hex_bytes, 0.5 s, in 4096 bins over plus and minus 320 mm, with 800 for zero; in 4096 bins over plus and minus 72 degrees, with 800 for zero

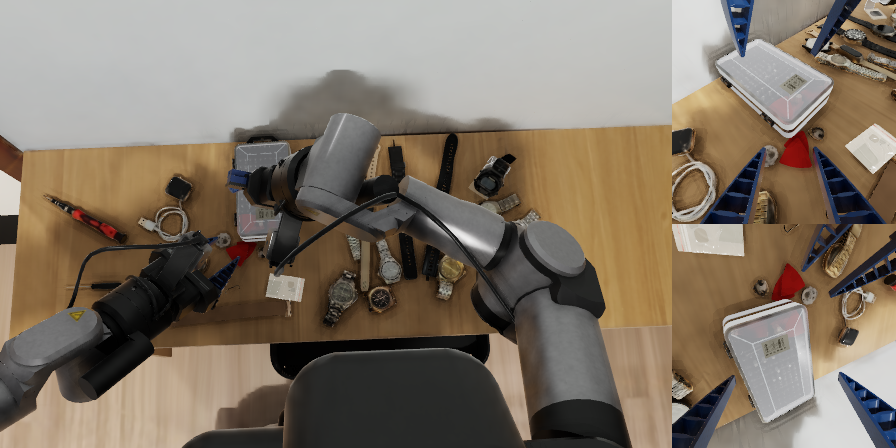R -107 958 279, -39 91 15, -91 -40 8, 101. L -183 1001 194, 54 57 62, 75 -1 -66, 45. Camera 1050, 0 97 24, 100 0 0

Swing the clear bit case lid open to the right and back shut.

79D7F77F88827847190008008008008008008008C1
